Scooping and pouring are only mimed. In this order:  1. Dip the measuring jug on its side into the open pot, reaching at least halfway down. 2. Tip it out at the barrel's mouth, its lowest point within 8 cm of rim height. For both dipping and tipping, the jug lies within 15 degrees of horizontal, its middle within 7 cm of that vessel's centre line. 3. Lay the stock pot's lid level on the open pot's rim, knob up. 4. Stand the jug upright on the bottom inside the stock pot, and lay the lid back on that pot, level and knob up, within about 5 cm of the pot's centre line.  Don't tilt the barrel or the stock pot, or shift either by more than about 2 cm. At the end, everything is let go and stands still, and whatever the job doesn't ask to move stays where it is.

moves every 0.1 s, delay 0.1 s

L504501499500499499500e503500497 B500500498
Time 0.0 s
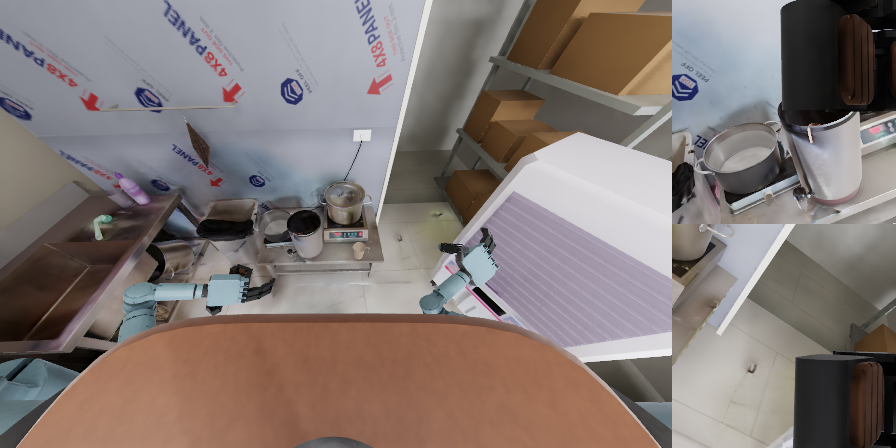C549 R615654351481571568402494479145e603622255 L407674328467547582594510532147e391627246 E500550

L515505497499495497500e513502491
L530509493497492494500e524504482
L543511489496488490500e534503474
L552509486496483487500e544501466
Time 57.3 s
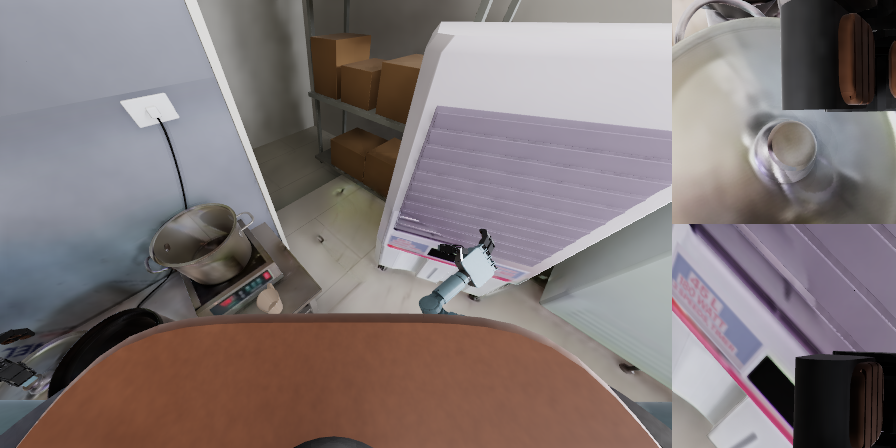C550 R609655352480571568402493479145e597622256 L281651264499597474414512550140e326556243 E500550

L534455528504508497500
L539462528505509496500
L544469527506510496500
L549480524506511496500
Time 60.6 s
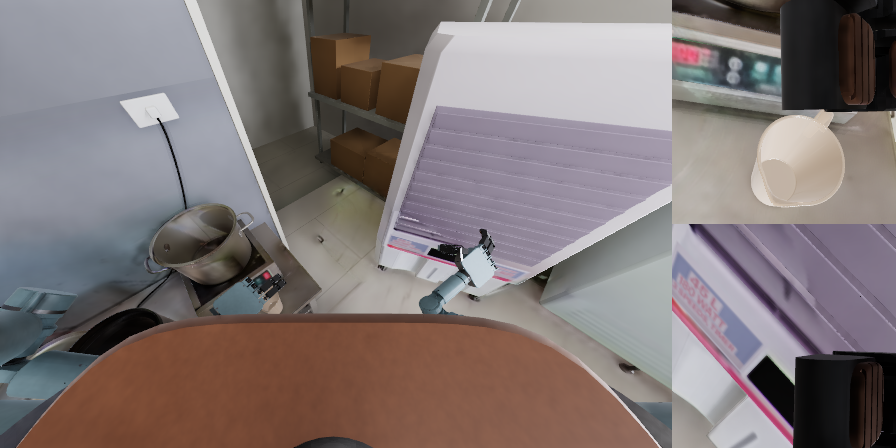C550 R609655352480571568402493479145e597622256 L425670305462592512530500595141e347597265 E500550

L487533521500510518500
L485540525500512521500
L487539523500511519500
L490537519500509515500
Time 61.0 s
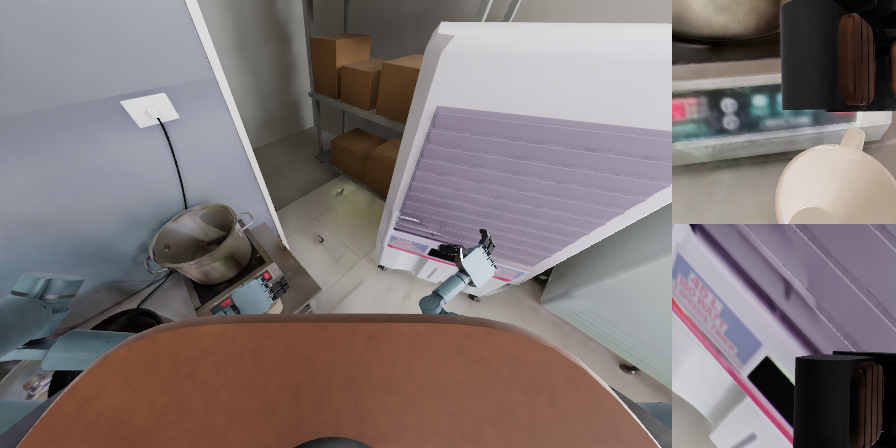C550 R609655352480571568402493479145e597622256 L420687315440577521544511589141e351597271 E500550

L494534513500506511500
L496530508501504507500
L499524503500502503500
L500519500
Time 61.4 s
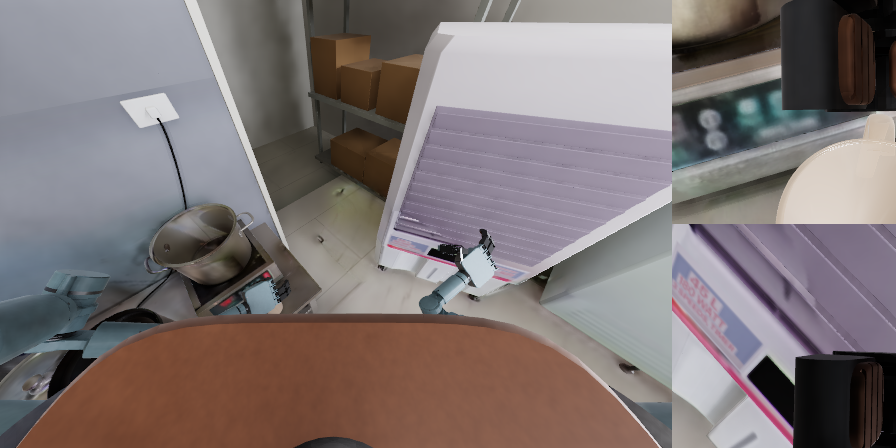C550 R609655352480571568402493479145e597622256 L417700319433570525549516586142e357601273 E500550

L500512500
L500508499
L500504500
hold
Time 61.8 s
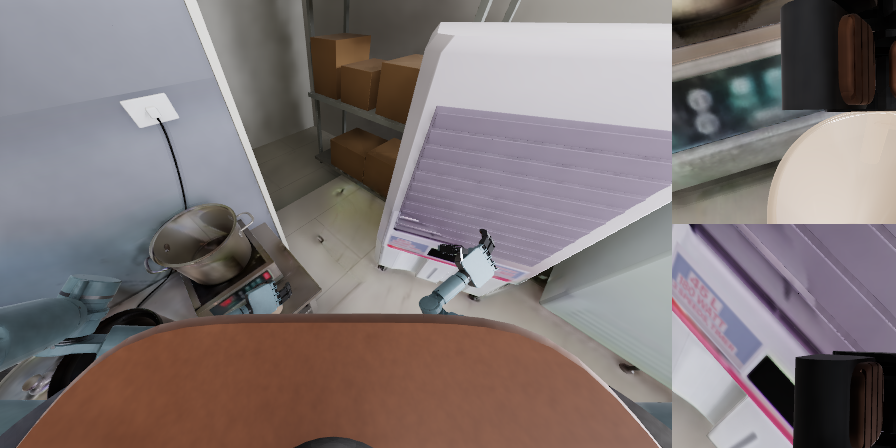C550 R609655352480571568402493479145e597622256 L417704319433569525549516586142e360604272 E500550

hold
hold
L500500500500500500460
L500500500500500500460
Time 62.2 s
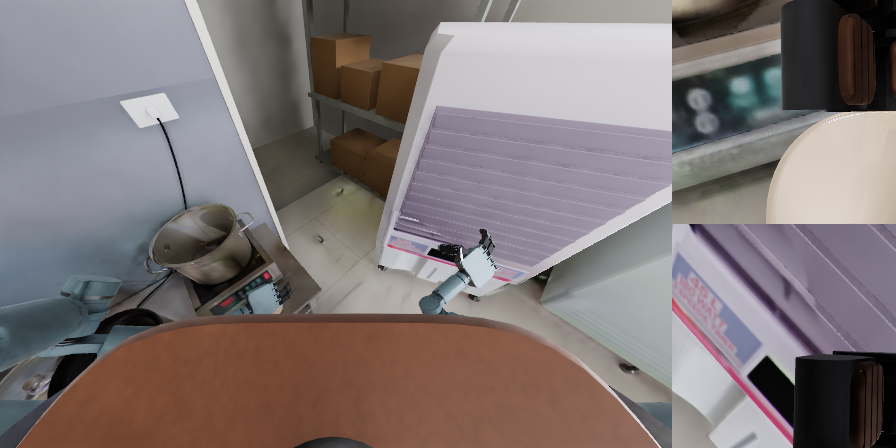C550 R609655352480571568402493479145e597622256 L417704319433569525549516586125e360604272 E500550

L501500501500500500460
L501500501500500500460
L501500502500500500460
L501500503500500500460
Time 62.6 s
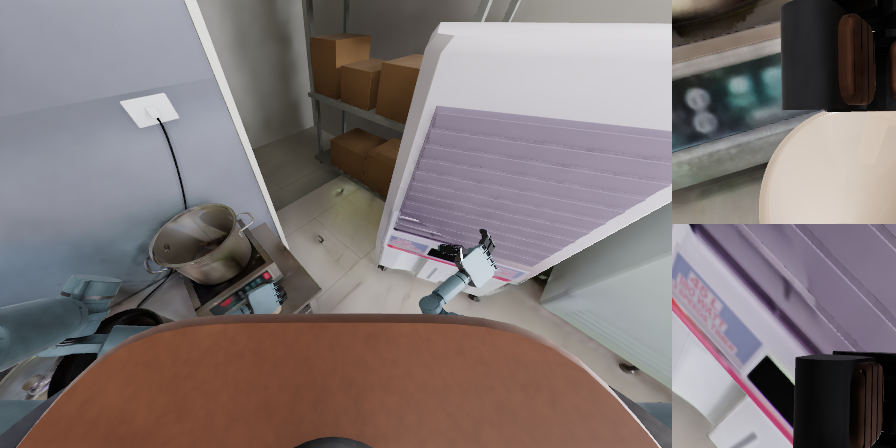C550 R609655352480571568402493479145e597622256 L418704319433569525549516586085e360604273 E500550

L501496502500500500460
L501491502
L504480503500497498490
L505471504500495497490
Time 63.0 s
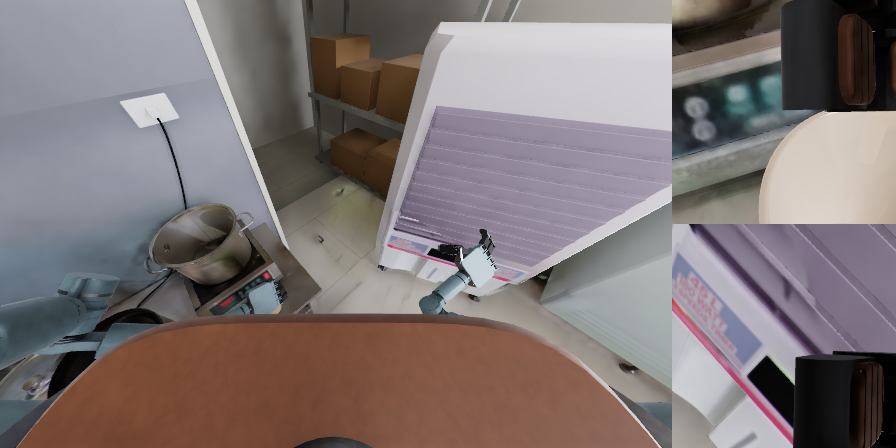C550 R609655352480571568402493479145e597622256 L418701320433570525548516586084e359603274 E500550

L510460506499491494490
L513452509498488491490
L517448512498484489490
L520445514498481488490
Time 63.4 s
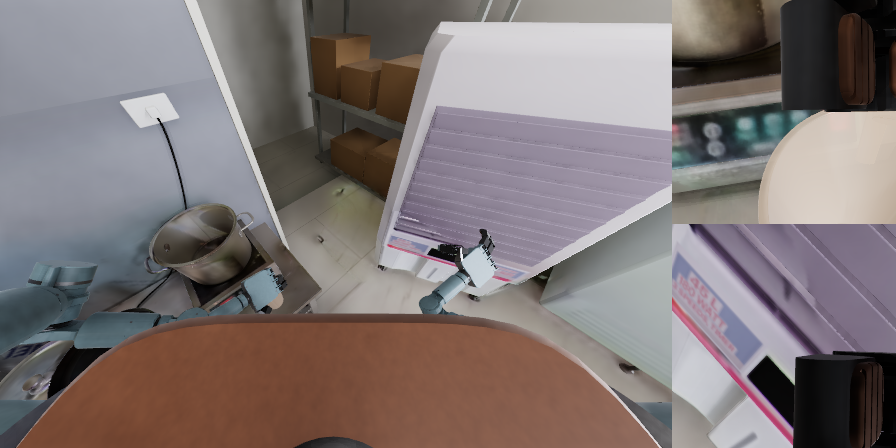C550 R609655352480571568402493479145e597622256 L423683323437576512535514593084e355596277 E500550

L523444513498480487490
L523444514498480487490
L524444514498480486490
L523443515498480486490
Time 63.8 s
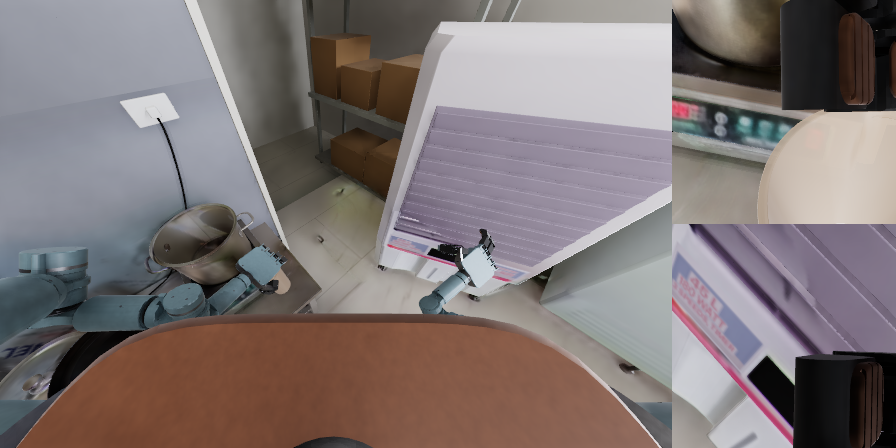C550 R609655352480571568402493479145e597622256 L432656330454588489502514599084e361593285 E500550

L519446515499480487490
L514448515499480489490
L500456515499479491490
L487462516500478492490
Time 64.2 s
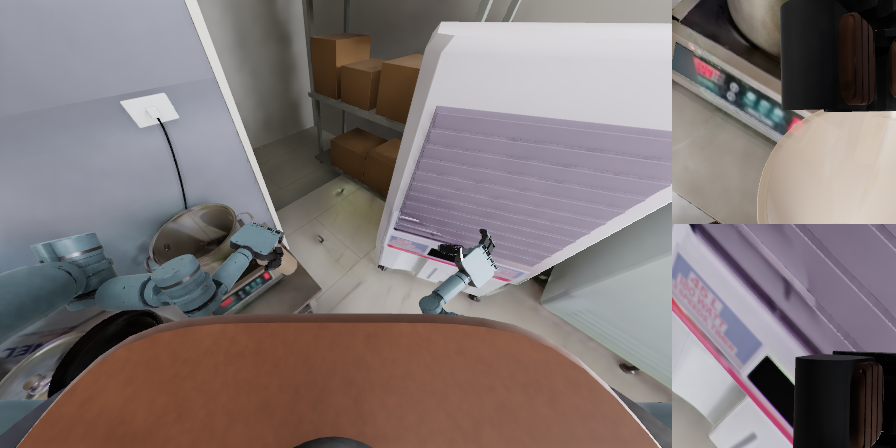C550 R609655352480571568402493479145e597622256 L436634336476594475472518594084e370592292 E500550

L471470517501478495490
L457476518501477497490
L450480518501476498490
L447482519501476499490
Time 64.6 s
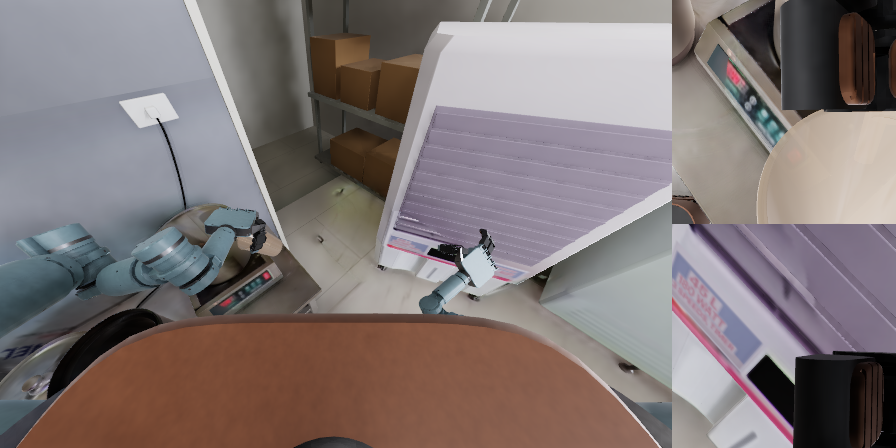C550 R609655352480571568402493479145e597622256 L419623344491595471442519579084e371588295 E500550

L445482519501476499490
L445482519501476499490
L446482518501477499490
L447482518501477499490
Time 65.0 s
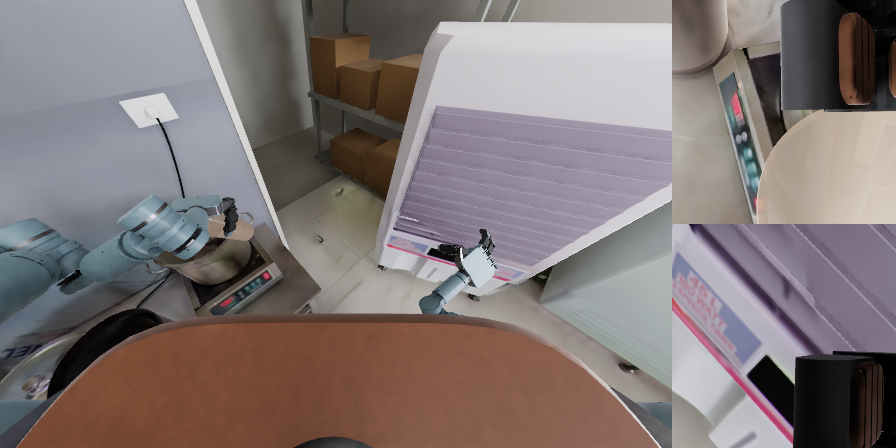C550 R609655352480571568402493479145e597622256 L398616351502596470420519556084e367583296 E500550

L455485515501480499490
L464488512501484499490e501502500
L475492509500489500490e503507500
L486497505500493499490
